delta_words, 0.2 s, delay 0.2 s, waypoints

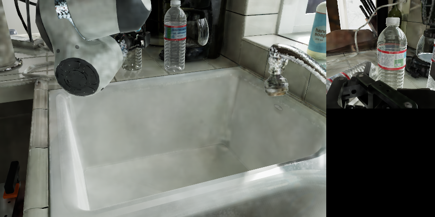R -101 178 773, 8 3 100, 100 1 -9, 88. Camera 309, 0 46 89, 100 0 0

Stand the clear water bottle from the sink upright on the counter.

R up 3 near 1 tipaway 1
